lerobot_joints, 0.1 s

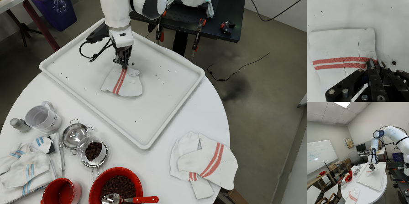R joints -35 35 8 -135 -14 175 -99, 466 -191 42, 10 1 -99, -99 8 -10, 9. Camera 892 84 636, -44 -15 -89, -32 95 0
{"j1.pos": -34.8, "j2.pos": 34.9, "j3.pos": 8.3, "j4.pos": -135.4, "j5.pos": -13.8, "j6.pos": 175.1, "j7.pos": -98.7, "grip.pos": 10}

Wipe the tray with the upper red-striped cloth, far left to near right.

{"j1.pos": -42.7, "j2.pos": 32.8, "j3.pos": 9.6, "j4.pos": -139.3, "j5.pos": -15.4, "j6.pos": 175.5, "j7.pos": -104.2, "grip.pos": 0}
